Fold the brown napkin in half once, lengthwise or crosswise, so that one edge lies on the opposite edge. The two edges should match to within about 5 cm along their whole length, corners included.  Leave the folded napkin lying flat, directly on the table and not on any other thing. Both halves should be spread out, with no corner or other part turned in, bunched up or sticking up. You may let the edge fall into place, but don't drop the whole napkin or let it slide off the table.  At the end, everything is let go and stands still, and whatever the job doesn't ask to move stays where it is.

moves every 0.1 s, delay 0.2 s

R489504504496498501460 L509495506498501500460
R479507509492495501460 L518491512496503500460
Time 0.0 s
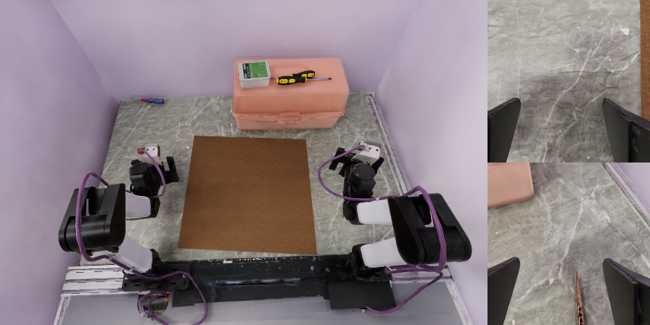C562 R586693364529520594596500471086 L416708363492543590600499509085

R466511515487492502471 L527486520495504500471
R459509521486491503500 L532477529496504500500
R462509519486493504500 L528477528497503500500
R462516515484493504500 L527483525495502500500
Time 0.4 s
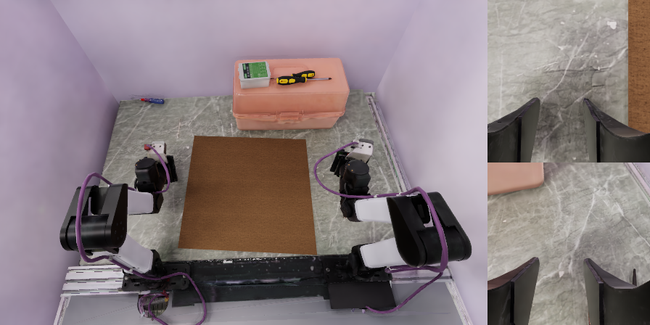C562 R580695366523527593597498476046 L422709365496548588600500504045

R463520512482493504500 L526489521494502500500
R464519512483493503500 L525493520493501500500
R473513508487495503500 L518498514494501500500
R476510506489496503500 L513502511494500500500
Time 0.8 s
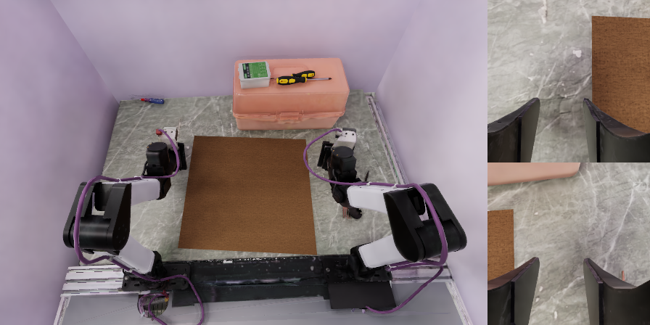C562 R569698371515541590599497485046 L431703373501551586600501499045

R479509505491496503500 L511503510495500500500
R477506508492496503500 L513500513497500499500
R478504509494496503500 L513497514
R481503508495497503500 L511496513499500499500
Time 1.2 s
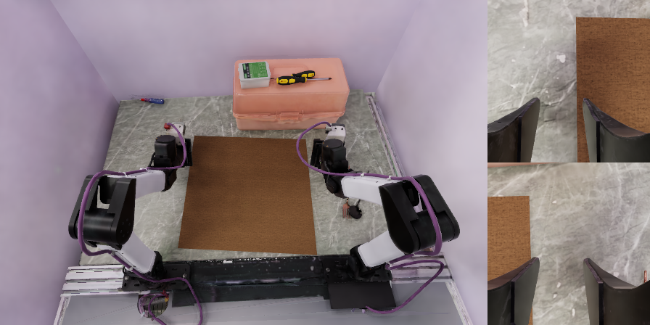C562 R563702373510551585599497490046 L436705376502556583600501497045

R483501507496498503500 L509495512
R484500507497498503500 L508494512500500499500
R484499507497498503500 L509495512
R484499508497497503500 L508495512500500499500
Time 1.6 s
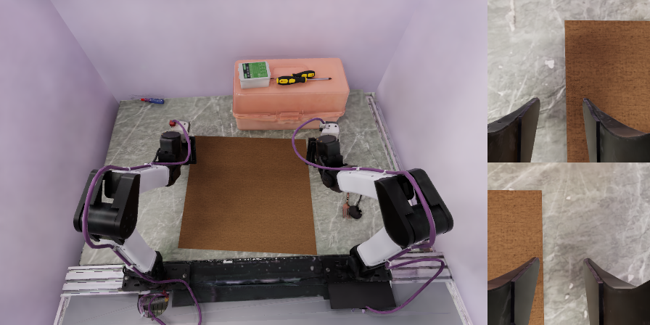C562 R560704374508556582600497493046 L439705378503558581600501495045

R486498507498498502500 L508495511
R488497506 L505494509
R490497505 L503493508
R492496505 L502493508
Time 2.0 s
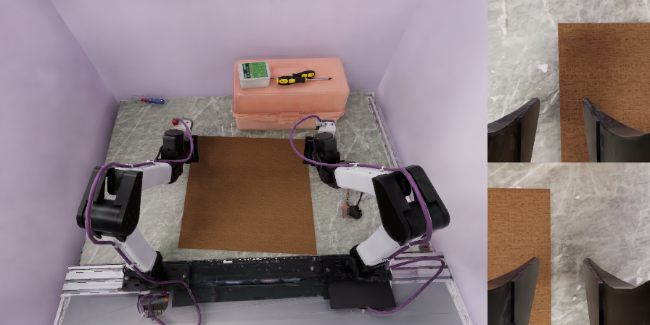C562 R557705375506559580600497495046 L441706379504560580600501494045

R492495506 L502493508
R492494506 L502492509
R493494506 L502493508
R496496504 L501496505
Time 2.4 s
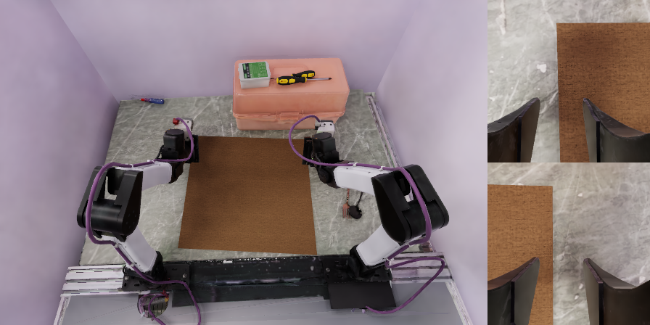C562 R556705375505560580600498495046 L441706380504560580600500494045

hold
hold
hold
hold
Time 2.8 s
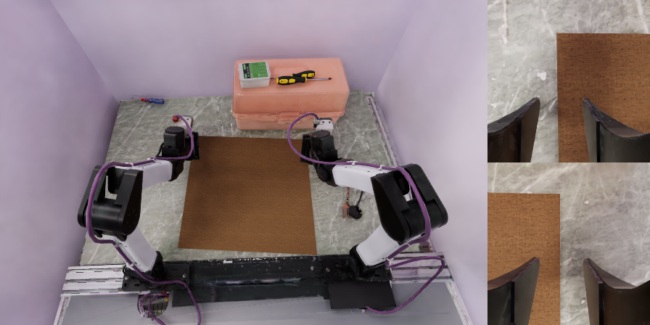C562 R555704376504559581600499496046 L441704381504558581600500495045

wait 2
R499504509 L499504509
R497508517 L499508516
R496510522 L498510521
R497508521 L499508520
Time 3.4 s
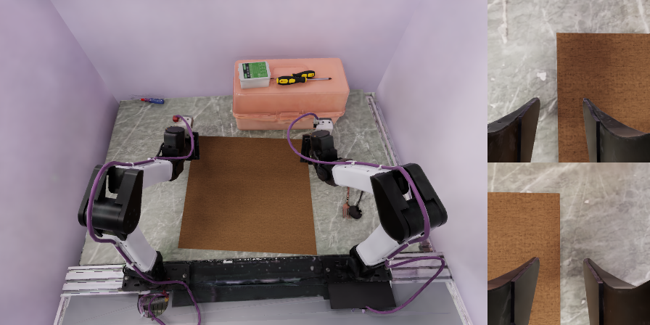C562 R555705377504560580600499496046 L441705382504559581600500495045

R498502519 L498504517
R499499516504500501500 L497501514
R500500512504500501500 L496501511
R501502509504500501500 L496503509
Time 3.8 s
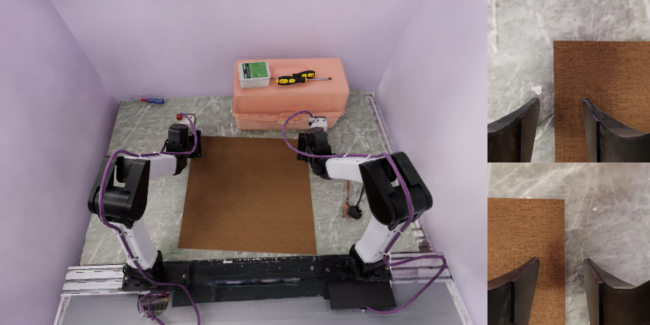C562 R553709381505562578600498496046 L442710387504561579600500495045

R501503508504500501500 L497503509503500500500
R501504508504500501500 L497502509503501500500
R502504507503500501500 L497501509504501500500
R502501506503500501500 L497499507504501500500
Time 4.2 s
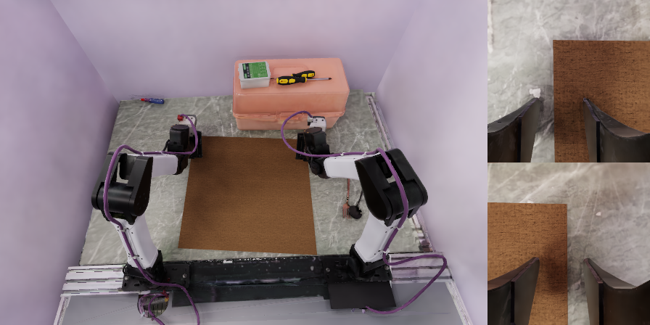C562 R553711383505561579600498496046 L442713387503562579600500495045

R502498505503500501500 L496499506
R502496505503500501500 L496499504
R503497505503500501500 L496499503
R503497504503500501500 L496499503
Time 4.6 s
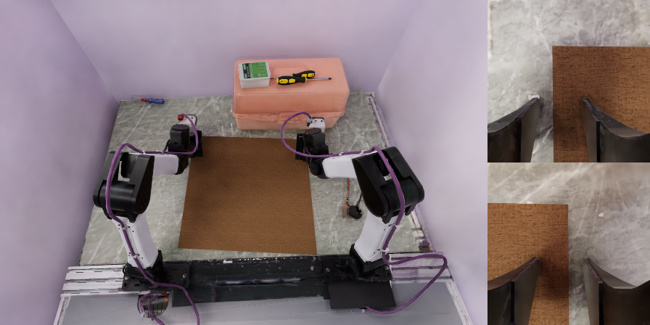C562 R552713383505561579600498496046 L442713389504560580600500495045

R502497504 L496499503
R502499502 L496499502
R503501499 L498499501
R503502498
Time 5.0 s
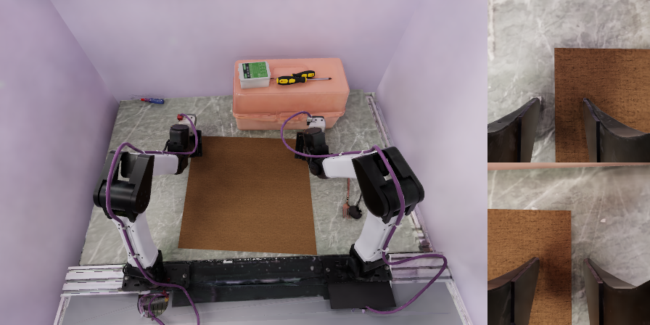C562 R552711384503559581600500496046 L441713389503559580600500496045

R503503497 L502500499
R502504497 L502501498
R502504496 L501501498
R501504496 L501502498
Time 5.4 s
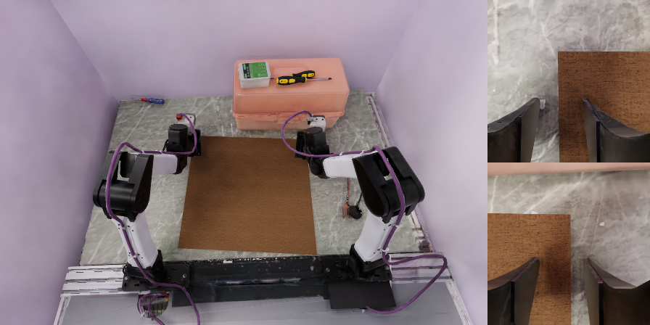C562 R552711385503558581600500496046 L441712390504558581600501495045

R501503497 L500502498
L500502498
L500502498
L500502498
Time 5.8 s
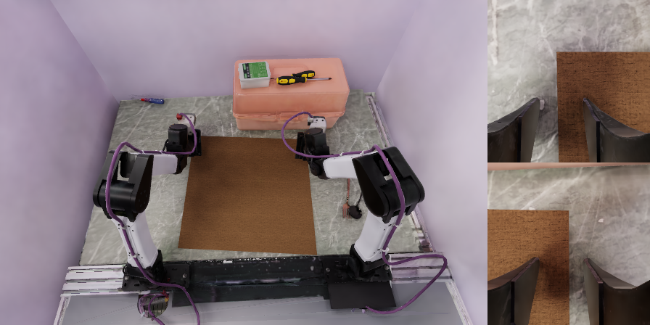C562 R552712384504559581600500496046 L441712390504558581600501495045

L500501498
hold
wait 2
R500500500500500500460 L500500500499500499460
R500500500500500500460 L500500500499500499460
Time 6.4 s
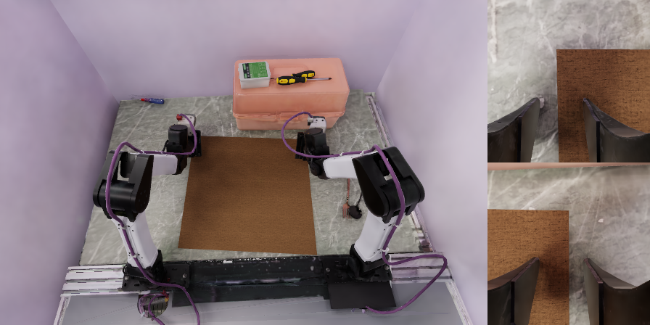C562 R552712384504559581600500496046 L441713390504559581600501495045

R500500500500500500467 L500500500499499500467
R499500500500500500492 L500500500499499500492
R499500500500500500492 L500500500499500500492
R499500500500500500492 L500500500499500500492
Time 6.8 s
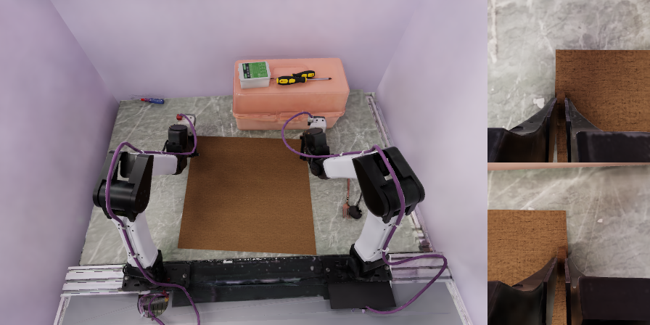C562 R553712384504559581600499496009 L441713390504559581600501494009

hold
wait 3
R500493496 L500492496
R500485492 L499484492
R500470484 L499469485
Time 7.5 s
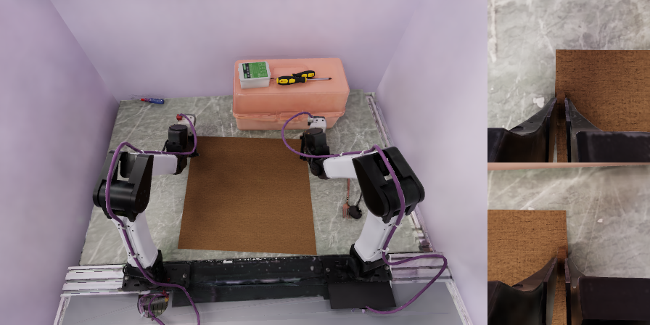C562 R553712384504559581600499496009 L441713389504559581600501495009

R500455478 L498455478
R500444474 L497445474
R500444471 L497445470
R501467475 L498467476
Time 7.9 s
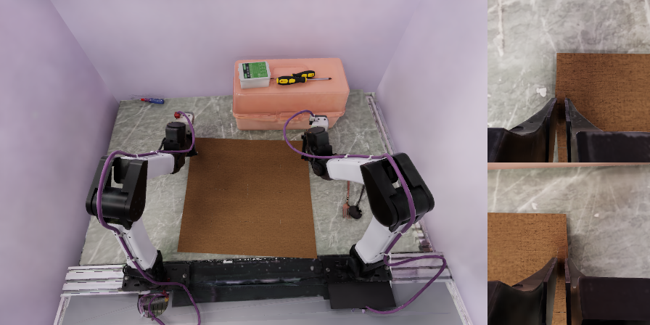C562 R552704381503559581600500497009 L441705386504560580600500495009

R502487481496502498492 L498489482
R502502488495502498492 L498505488497499501492
R502505492495502498492 L498510491497499501492
R502502495497501498492 L498506494
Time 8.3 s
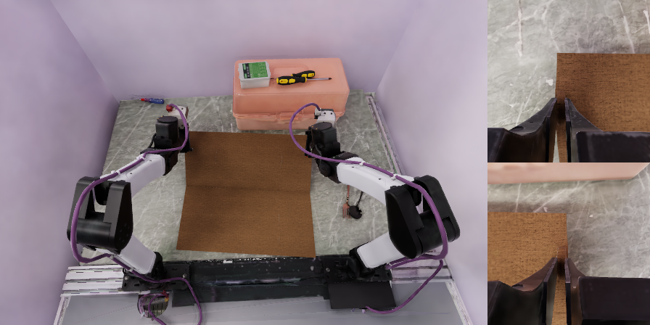C562 R552692376502557582600501497009 L440692382505558582600499495009

R502500497 L499504496
R501498499 L499502497
R501496500
R501495502 L499497501
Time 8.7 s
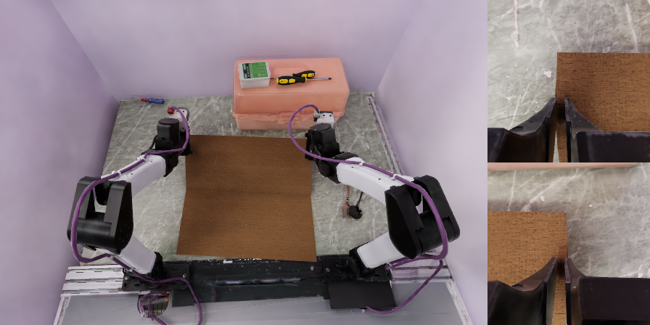C562 R552694374503560580600500497009 L440694380505560580600499494009

R502494503 L499495503
R502494504503502500492 L499495503503499501492
R501494504503501500492 L499495503
R501494503 L499495502
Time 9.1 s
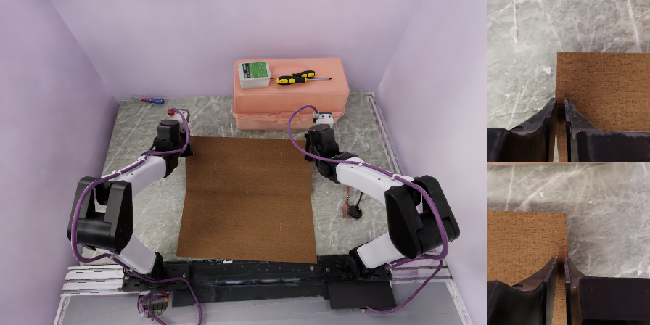C562 R552695374503561579600499497009 L440695379505561579600499494009

R500495503 L498496502
R500495503 L499497501
R500495503 L499497501
R500495503 L499498501
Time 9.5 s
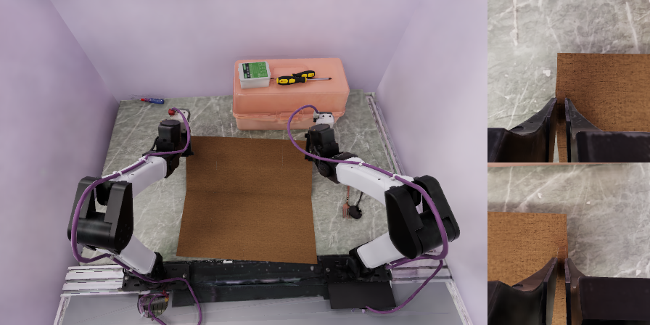C562 R553694374504561579600498496009 L441694379504560580600500495009

R500496502
R500497502
hold
hold
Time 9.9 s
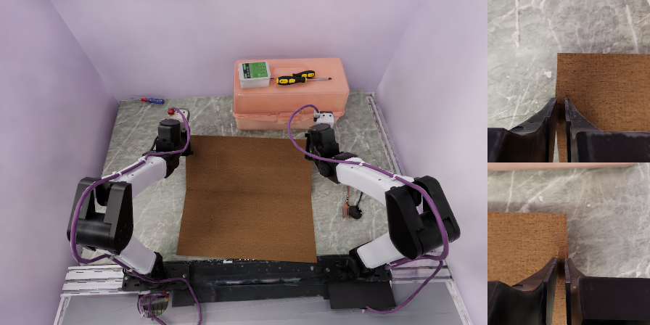C562 R553693374504559580600499496009 L441694380504559581600500495009

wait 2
R500477501 L499477499
R499453503499499500492 L499453498
R498432503 L498431497500499500493
R498423502499498500492 L498418496
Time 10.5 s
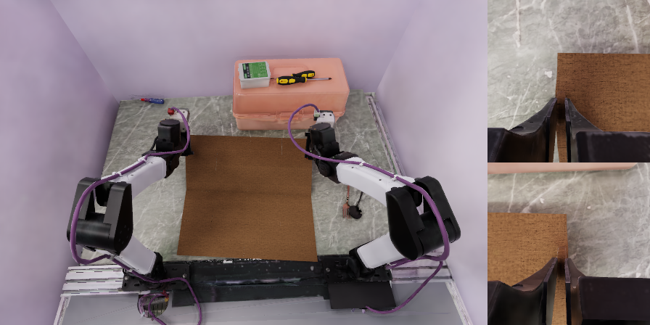C562 R552691375504559581600499496009 L440692379503559581600500496009

R499432498496497499492 L498425493496499499493
R500444495492496498492 L500438490492499499493
R500450494489496498492 L500446488489499499493
R499452494489496499492 L500448485489499499493
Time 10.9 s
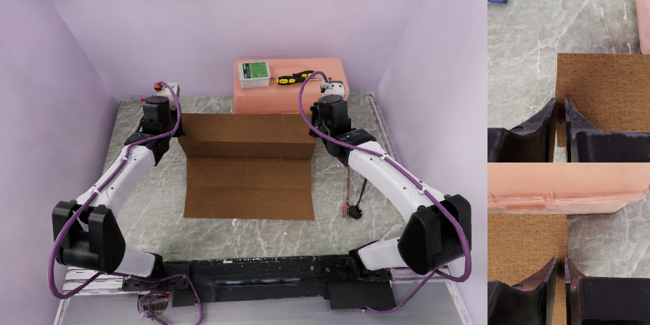C562 R551661380502551586600501497009 L439663382500551586600501499009

R498455496488495499492 L500448486489499499493
R498460498486495498492 L500451489488499500493
R498462500486495498492 L501455493487499500493
R498462501486495498492 L501460494485499500493
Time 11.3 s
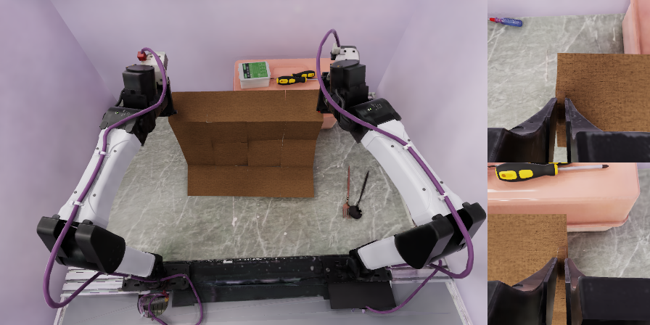C562 R550635382501549587600501499009 L438637381500549587600500500009

R498483497486495498492 L501481491485499500493
R498502495485495498492 L500500486485499500493
R498522491484495498492 L501519484484499500493
R498524493485496498492 L502519488487500500493
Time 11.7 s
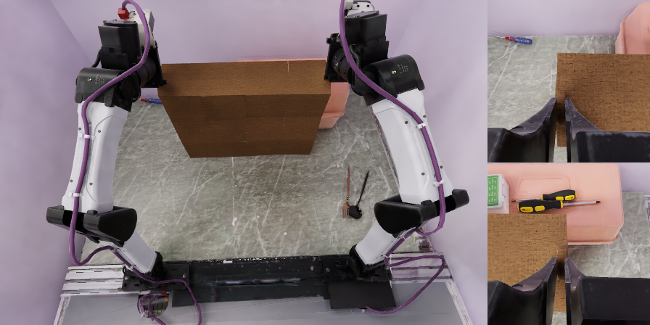C562 R550614385499548588600501500009 L438615383498548588600500502009

R499526496488497498492 L503520496490500500493
R499527498491498499492 L502523499492500500493
R500532488492498499492 L503526489494500499493
R500534477493498500492 L503529479494500499493
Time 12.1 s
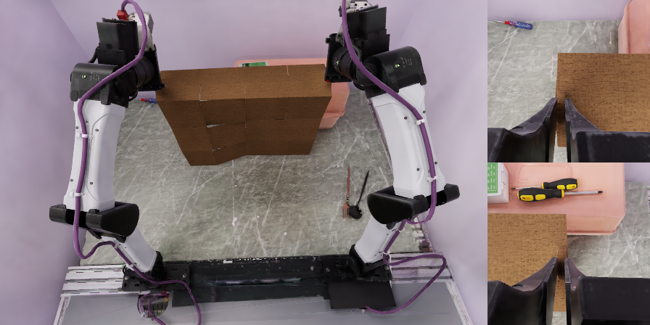C562 R549615383498554584600500502009 L437617379497554584600501503009

R500520464497498501492 L503518464
R498503458502498503492 L501496458504499498493
R497496460503499503492 L499488460506499498493
R498501462 L499491462504498499493
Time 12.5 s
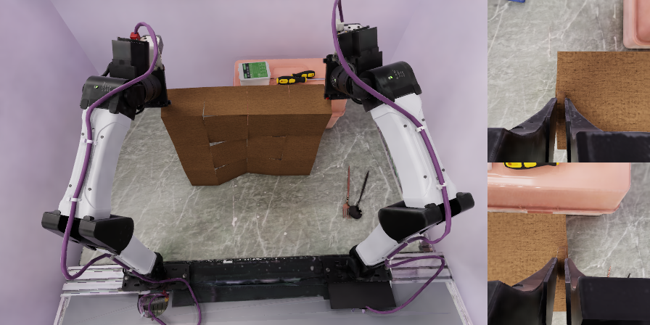C562 R551625376499561579600497504009 L439628372498562578600501501009

R499509465 L500499465
R499517467496502499492 L501509468
R500520467495502499492 L500512468497498500493
R500520469495502499492 L499513470497498500493
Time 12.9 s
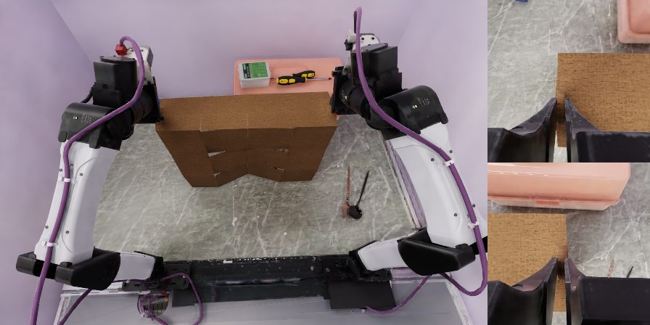C562 R551621362495556583600500505009 L439623359499557582600500501009

R501522469495502499492 L500513471497498500493
R500526473495501498492 L500517475497498500493
R500530477494501498492 L500520478496498500493
R500533481494501498492 L500524482496498500492
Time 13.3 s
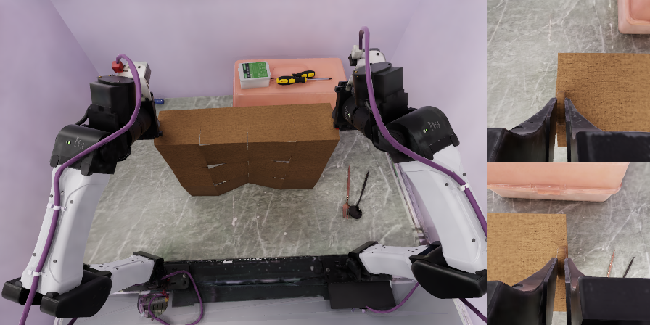C562 R551622353495554584600501505009 L439624349498556583600500502009

R499533484494502498492 L500525486497498500493
R499536485495502498492 L500528486497498500493
R500539485496502499492 L500530487
R500542482497502499492 L500533484
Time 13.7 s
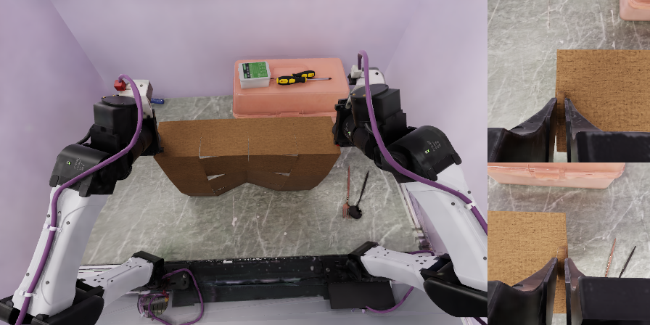C562 R551628346495556583600500506009 L439630342499557582600500501009

R501542479497502499492 L500535482
R501538473498502498492 L500532475
R501537468497502498492 L500528469
R502531473497503497492 L500521474
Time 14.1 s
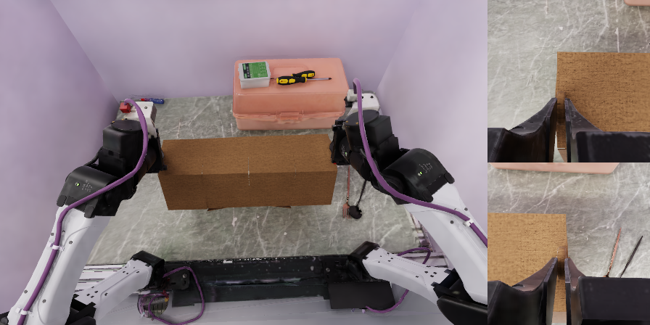C562 R551637339494557582600501506009 L439640335499558581600500502009

R502534472496503497492 L500523473
R503539469495503497492 L501530472497498501493
R503541472493503495492 L501532475495498502493
R503548477493503495492 L500539480494498502493
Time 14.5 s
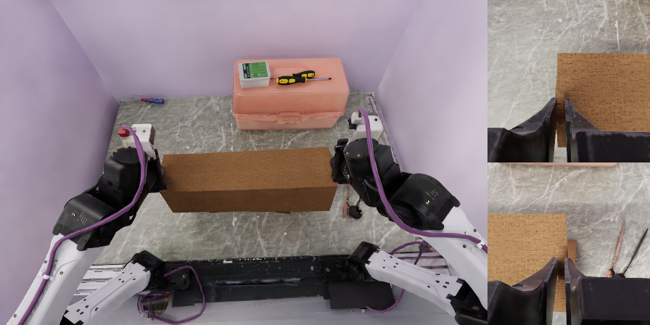C562 R551641330493553585600503506008 L439644326499554584600499502009

R503552485494503496492 L499542487495498501493
R504549490494502496492 L501540492494498502493
R503548496495502496492 L501541499495499502493
R502546502497502497492 L501538505498498501493
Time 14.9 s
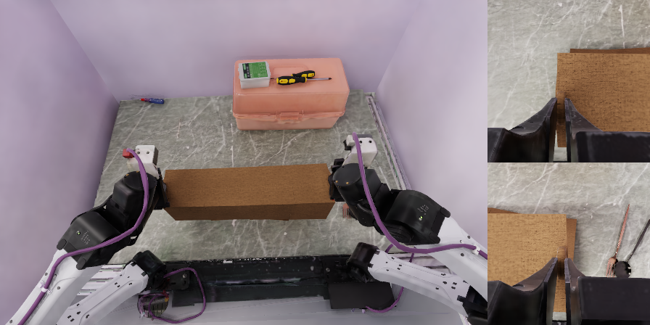C562 R552652324494555583600502506008 L439654319499555583600499502009

R502546504497502496492 L500538506498499502493
R501548508497501496492 L501539510
R501547514497501497492 L502537516
R501547514497500497492 L502537517
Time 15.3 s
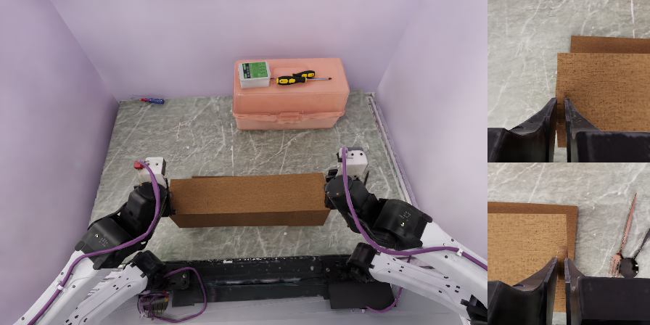C562 R552663324495556583600502505008 L439666319498557582600499503009

R500550515496499497492 L503540518498502501493
R500550516497498496492 L503540520498503502493
R500548516496498496492 L503540519497503502493
R499552515496498496492 L503543518497503503493
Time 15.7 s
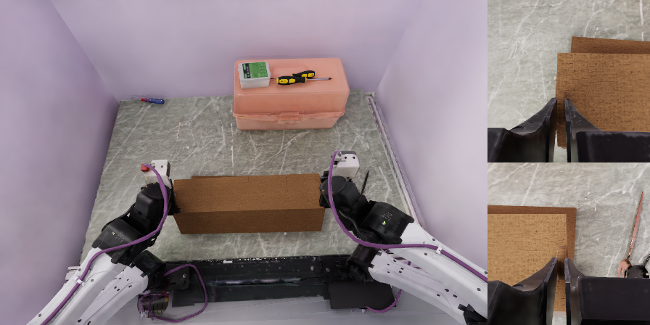C562 R552674328496555583600503503008 L439677324497556583600498505009

R499553514496498497492 L503543517498503502493
R500548511497498497492 L503538514499503502493
R500545509497498498492 L503535513499503501493
R500539508498498499492 L502531512
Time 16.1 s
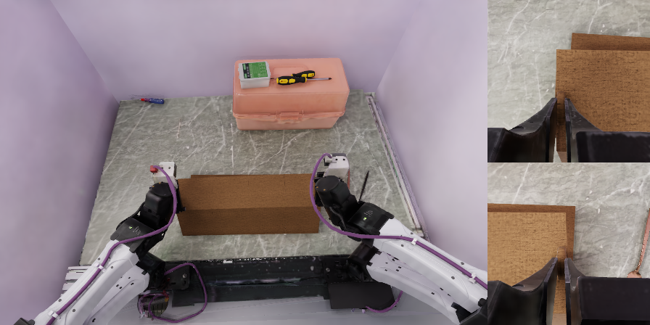C562 R551687333497556583600501503008 L439689329497557582600499505009

R500537507 L502530511
R501531504497498499492 L503524508498503501493
R501527503497498499492 L503520507498503501493
R501525501497498499492 L503517506498502501493
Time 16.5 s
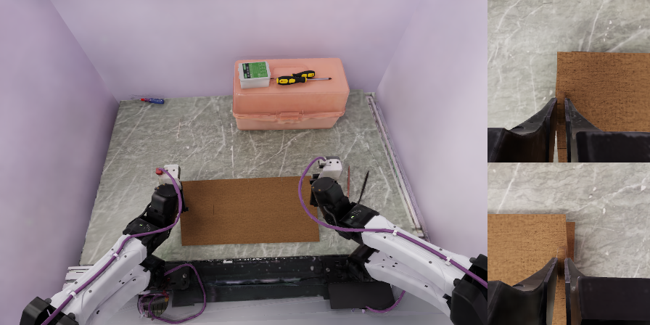C562 R551696337497556583600500503008 L439698332496557582600499505009

R502525500497499499492 L502517504
R502525498496498499492 L502517503498503500493
R502523498496498500492 L502516502498503500493
R502522498496498500492 L502516502497503500493
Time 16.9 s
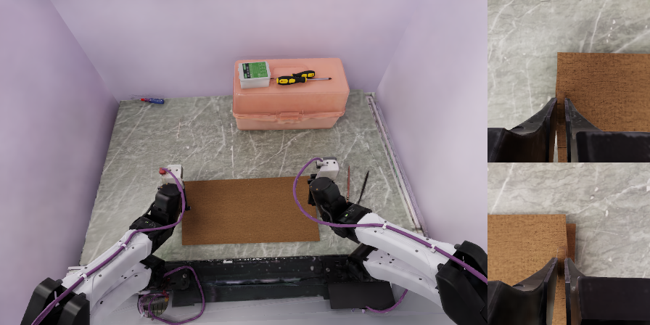C562 R551700339498556583600499503008 L439702334496557582600500505009

R502523498496498499492 L502517502497503501493
R502523496495498499492 L501516501496503501493
R502521495495498499492 L501515499496503501493
R502518494495498499492 L502512498496503501493
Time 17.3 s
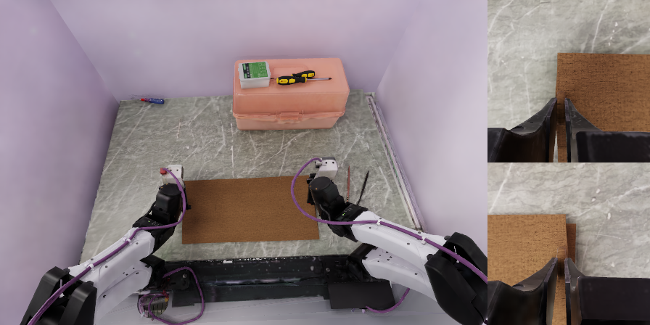C562 R551703340498555583600500503008 L439704336495556583600500505009

R503517492495498499492 L502511497496503501493
R503517491495498499492 L502511496496503501493
R503517491494498499492 L502511495496502501493
R503517491494498499492 L502512495495502501493
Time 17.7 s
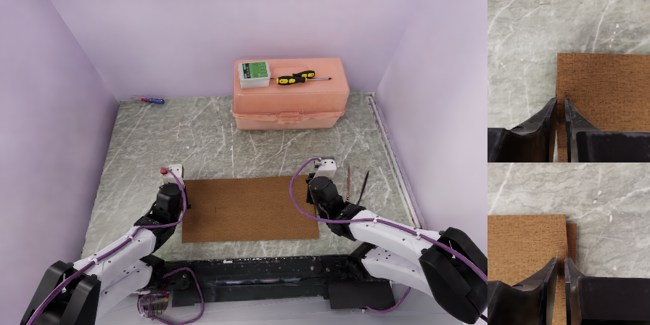C562 R551703341498555584600500503008 L439705336496555583600500505009

R503515492495498499492 L502510495496502500493
R502512493496499499492 L501507496497502500493
R501507495497499499492 L501503498
R500503497
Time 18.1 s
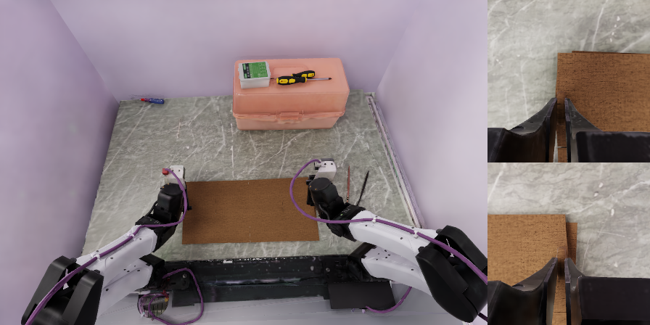C562 R551706340497557582600500504008 L439707336497558582600500504009

R500502498
R501501498
R501501498
R501501498
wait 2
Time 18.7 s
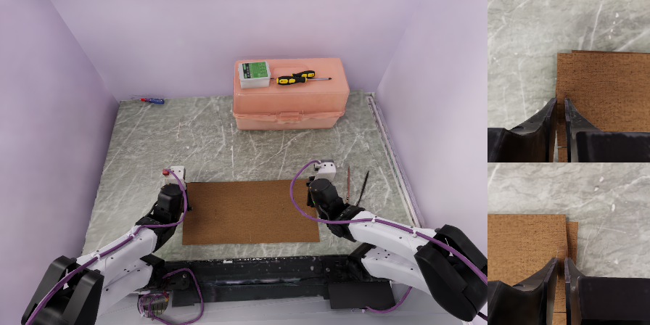C562 R551707339497558581600500504008 L439708335497558581600500503009

hold
hold
hold
hold
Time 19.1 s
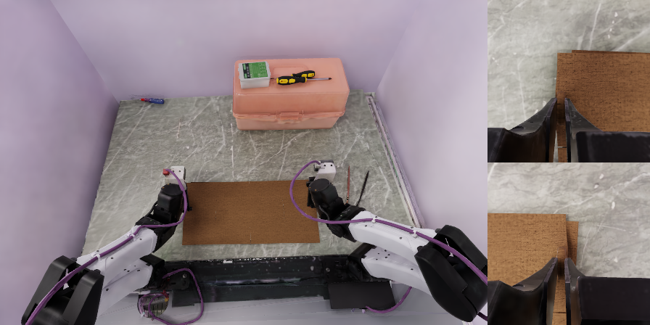C562 R552708339497559581600499504008 L440708335498558581600500503009

hold
R500499501501500500527 L499500500500500500528
R500499501501500500527 L499500500500500500528
R500499501501501500524 L499500500500500500524
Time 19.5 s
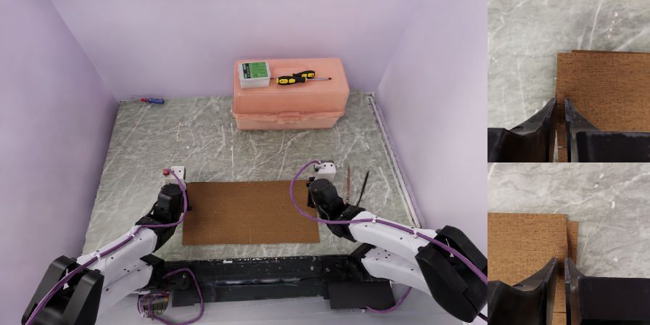C562 R552708339497559581600499505009 L440708335498558581600500502010

R499499501
L502499500
hold
hold
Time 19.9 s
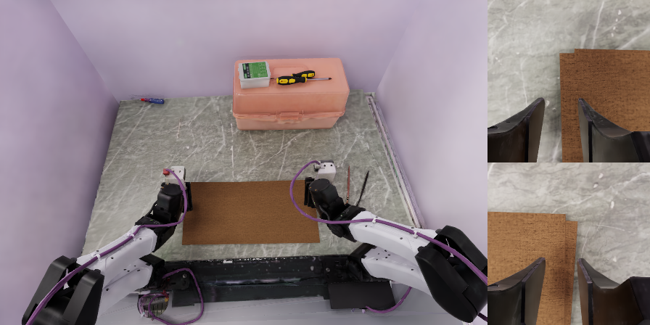C562 R552708339497559581600499505034 L439708335497559581600502502036

hold
hold
R499489501 L501489500
R499480501 L501480500
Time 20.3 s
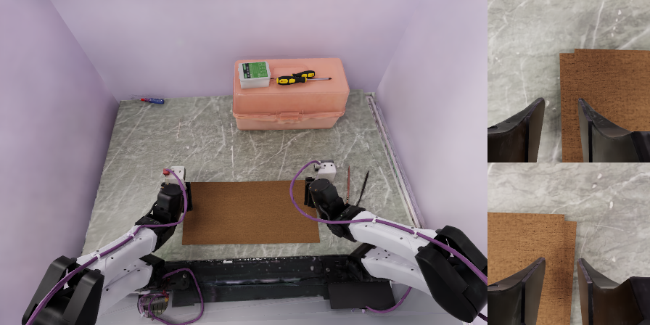C562 R552708339498559581600498504034 L439708335497559581600502502036

R504465499 L496464499
R507451498 L492451501
R514448494 L485447498
R521453488496499498500 L479451492
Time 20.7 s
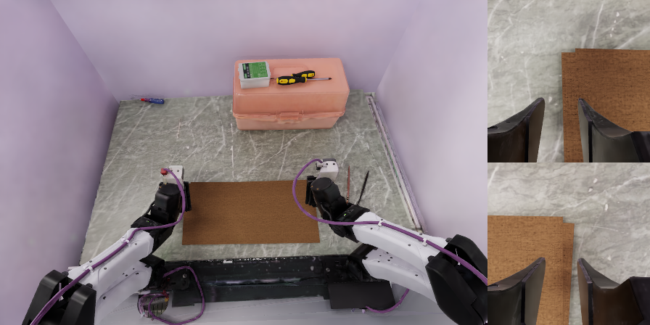C562 R552702339497557582600500503034 L438703335497558582600501503036

R517476486493497496500 L484473489494502503500
R509494486491495495500 L492490490493503503500
R501506489492494496500 L500501493494504503500
R498507492493495497500 L501502496496503502500
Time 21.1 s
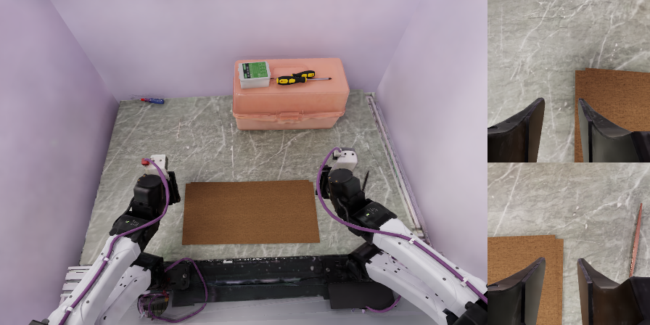C562 R558685339499553585600503499034 L433687335496554584600498506036

R496502496496495499500 L501497500499503502500
R495499498498495500500 L501495502
R495498499499496500500 L501493503
R496496501 L501493504
